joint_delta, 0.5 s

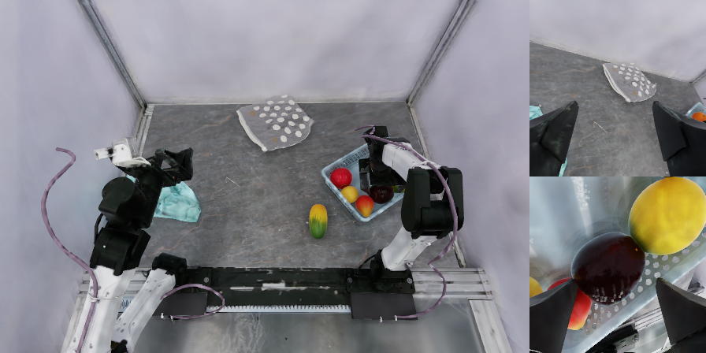R joints 1 99 63 -47 21 4, 292 -362 68, 13 -36 -92, -12 -93 35, 88. L joints -16 29 50 -23 -10 -22, 233 260 369, 100 -10 -2, -8 -92 38, 89. Camera -165 16 950, 50 2 -87, 0 -100 -3

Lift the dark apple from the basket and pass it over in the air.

R488510447598477477501
